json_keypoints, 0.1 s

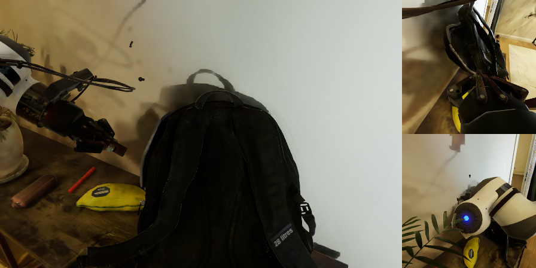R 640 49 221, 29 -81 -51, -93 -35 4, 1. Camera 261 -336 546, 79 38 -48, 45 -89 3
{"arm": {"points": [605.0, 146.8, 281.8, 649.4, 52.9, 220.7, 630.1, 45.6, 221.5]}}

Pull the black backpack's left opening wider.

{"arm": {"points": [602.0, 139.3, 293.0, 645.4, 46.3, 230.1, 626.9, 38.8, 231.5]}}
